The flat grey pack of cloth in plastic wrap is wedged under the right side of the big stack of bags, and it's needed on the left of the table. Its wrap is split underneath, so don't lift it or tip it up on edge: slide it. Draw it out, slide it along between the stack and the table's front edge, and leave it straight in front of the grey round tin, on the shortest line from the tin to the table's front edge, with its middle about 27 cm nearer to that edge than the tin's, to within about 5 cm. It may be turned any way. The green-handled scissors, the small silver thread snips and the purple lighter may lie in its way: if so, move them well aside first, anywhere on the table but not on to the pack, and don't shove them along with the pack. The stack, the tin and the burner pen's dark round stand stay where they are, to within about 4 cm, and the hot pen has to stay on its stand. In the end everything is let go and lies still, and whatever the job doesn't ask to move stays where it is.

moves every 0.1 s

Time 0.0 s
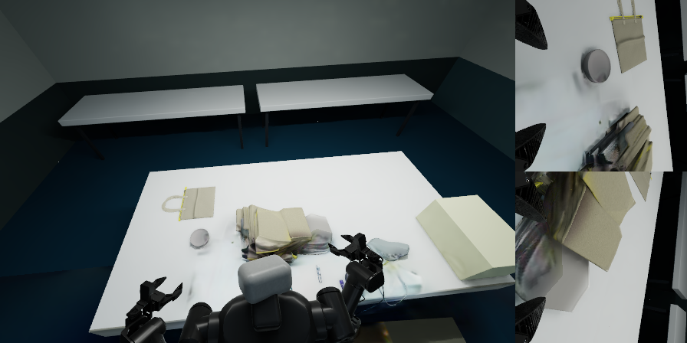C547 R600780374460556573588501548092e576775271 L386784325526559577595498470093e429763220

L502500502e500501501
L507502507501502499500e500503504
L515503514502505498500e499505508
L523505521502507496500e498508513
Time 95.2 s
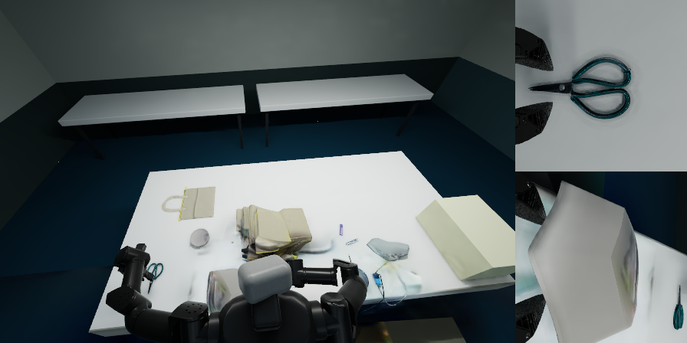C547 R474834319424564485481501598087e598753312 L327825333500600495600500501042e376727285

R486499505
R486499504501502502500
R486499504
R486499503
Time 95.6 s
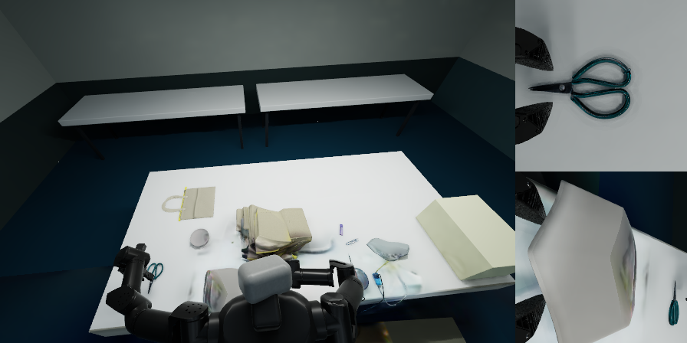C547 R469834319423562486483500598087e595755312 L327825333500600495600500501042e376727285

R486499505500501501500
R485499505500502502500
R486499505
R486499504500502501500
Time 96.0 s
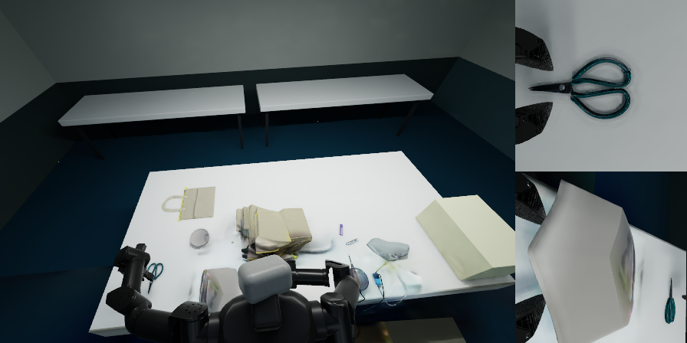C547 R462834319422561488484500599087e590757312 L327825333500600495600500501042e376727285

R486499505
R485499504
R486499505500502500500
R486499505
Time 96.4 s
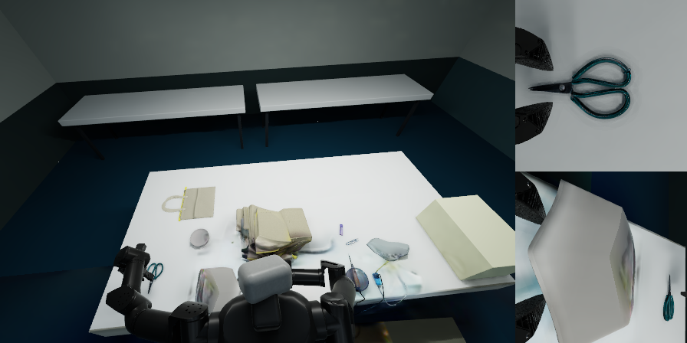C547 R457834320422561489486501599087e586759313 L327825333500600495600500501042e376727285

R486499505501502500500
R485499506
R486499505500502501500
R486499505
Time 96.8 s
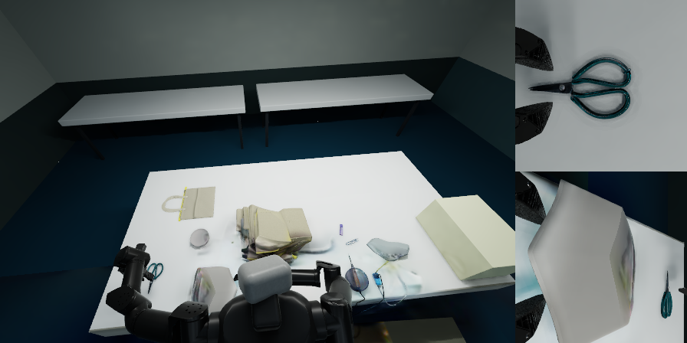C547 R451834320421561491488500599087e581761313 L327825333500600495600500501042e376727285

R486499504500502500500
R485499505
R486498505500502501500
R486498506
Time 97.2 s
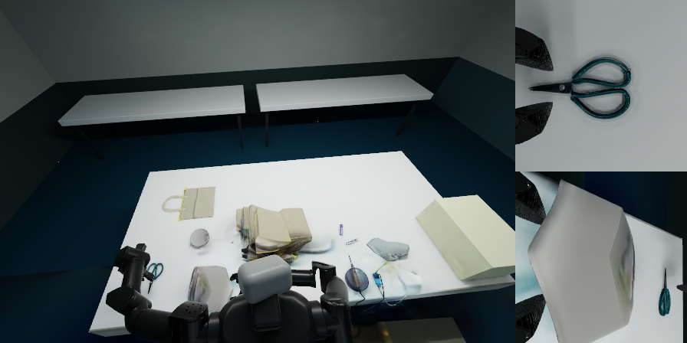C547 R445834321421561492490501600087e576763313 L327825333500600495600500501042e376727285

R486499505500502500500
R485499505501503500500
R486499505
R486499505500502501500
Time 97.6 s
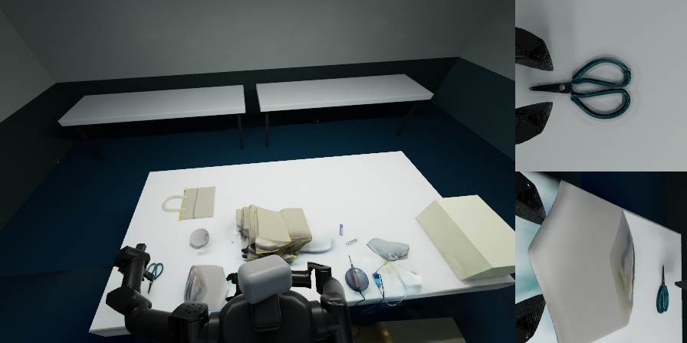C547 R439834321421561494493500600087e571765313 L327825333500600495600500501042e376727285

R486499506
R486499505500502500500
R486499506501503500500
R492499505
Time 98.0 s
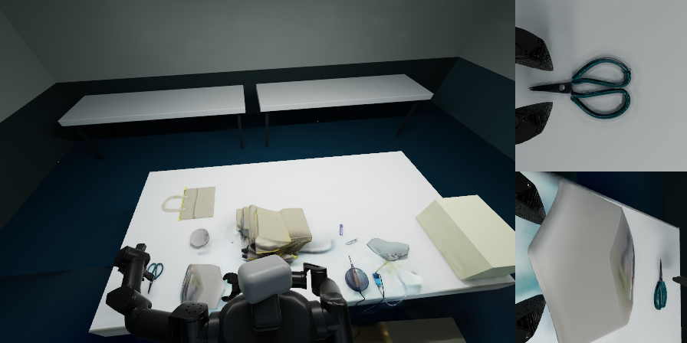C547 R434834322421561497496500600087e566766312 L327825333500600495600500501042e376727285

R493499504
R492500505
R490499505500502500500
R491499505
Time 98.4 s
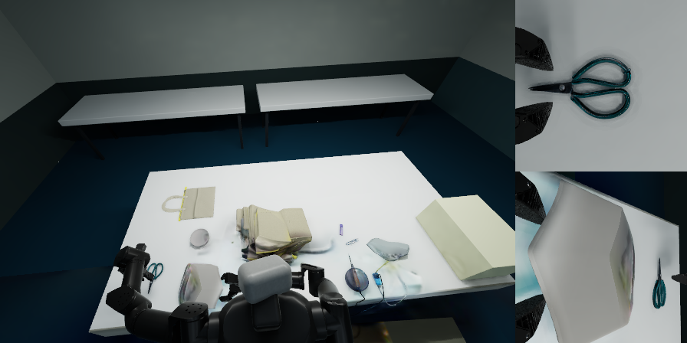C547 R430834322421561498497500600087e563766312 L327825333500600495600500501042e376727285

R492499505
R493499505
R494499505500501501500
R495499505
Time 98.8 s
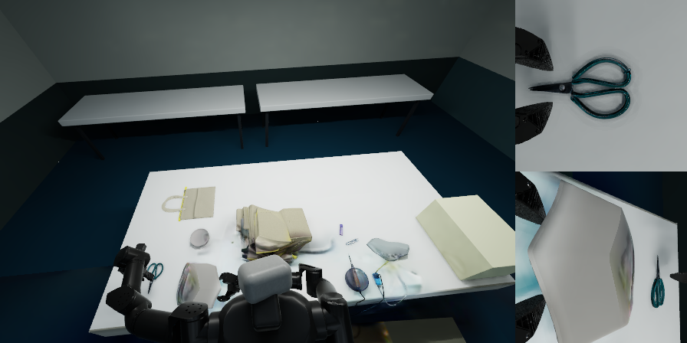C547 R428834323420560498498500600087e560766312 L327825333500600495600500501042e376727285

R495499504500502500500
R495499504
R495499504
R495499505
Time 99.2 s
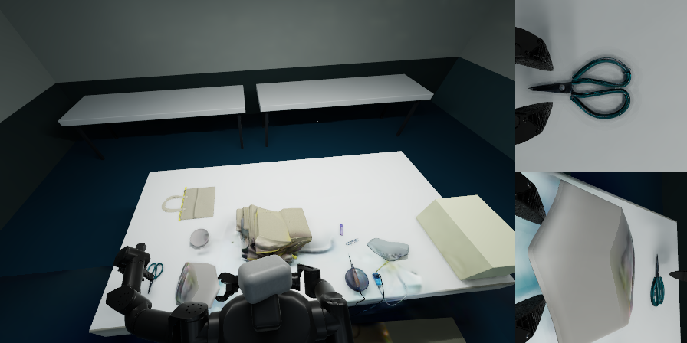C547 R426834323420561499499501600087e558767311 L327825333500600495600500501042e376727285

R495499505
R495499505501501500500
R495498505
R496498504
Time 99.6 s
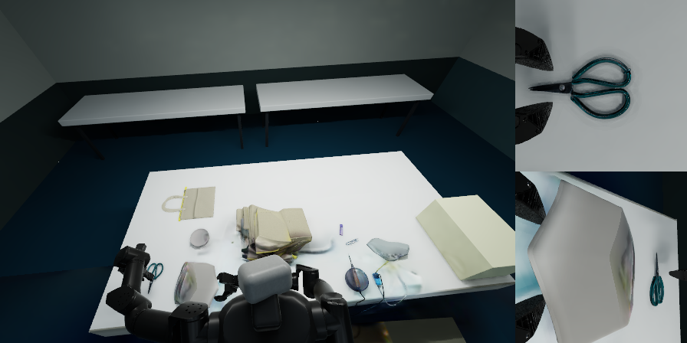C547 R424834323421561499500500600087e556767311 L327825333500600495600500501042e376727285

R496499504500502501500
R495499505
R495499504e495497505
R497498505e497496507
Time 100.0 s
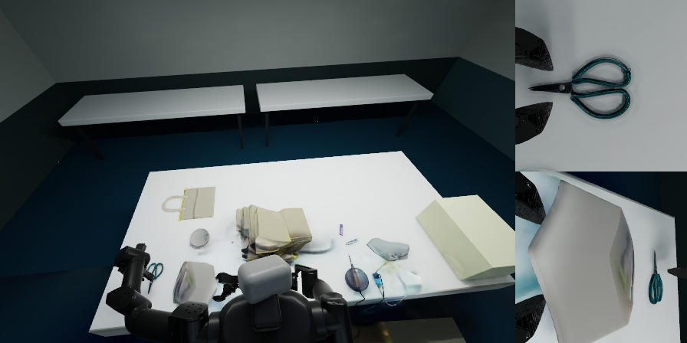C547 R422834323420560500501501600087e555767311 L327825333500600495600500501042e376727285

R499499505
R499499504
R499499504
R500499504
R500499504
R500499503
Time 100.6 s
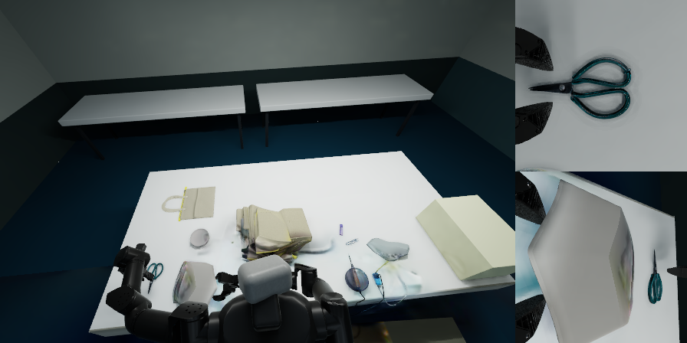C547 R422834324420560501501501600087e554766312 L327825333500600495600500501042e376727285

R500499502
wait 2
R503495501e504499501
R512484502e515498504
R521471503e526495507
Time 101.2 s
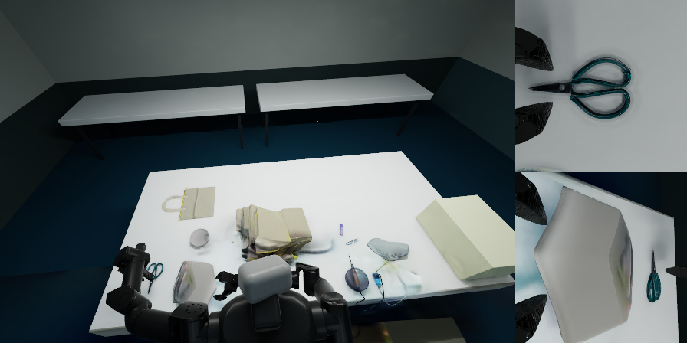C547 R425830324420560501501501600087e558765313 L327825333500600495600500501042e376727285

R525464502e532493508
R525466499e530492507
R520478497e521494504
R510492498e510498501
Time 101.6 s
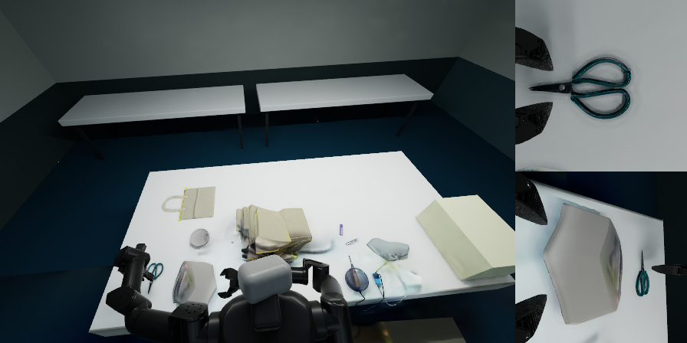C547 R433818325420559501501500600087e568763316 L327825333500600495600500501042e376727285

R504501499
R502503499
R502503499
R502503499
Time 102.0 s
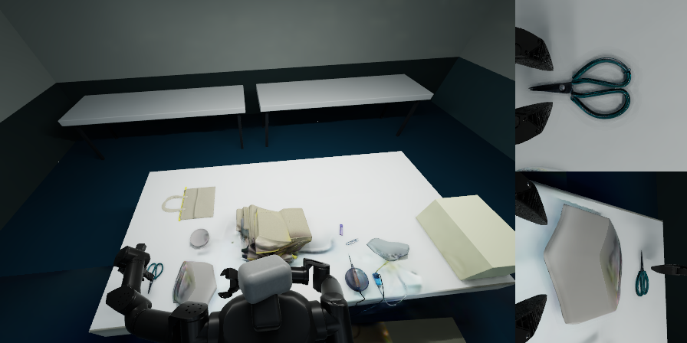C547 R433818325420560501501500600087e568763316 L327825333500600495600500501042e376727285

R502503500
R502502500
R501502500
R501502500
